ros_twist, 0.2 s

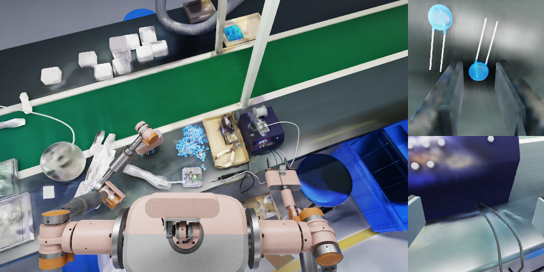R 372 -408 99, 94 2 -35, 2 -100 0, 78. L 454 222 15, 1 0 -100, 55 -84 1, 22. Camera -49 -40 1269, 43 -1 -90, 0 -100 1

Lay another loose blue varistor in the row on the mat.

right_twist: {linear: {x: 0.000, y: 0.000, z: 0.000}, angular: {x: 0.00, y: 0.00, z: 0.00}}
right_gripper: {position: 0.078}
left_twist: {linear: {x: 0.000, y: 0.000, z: 0.000}, angular: {x: 0.00, y: 0.00, z: 0.00}}
left_gripper: {position: 0.027}
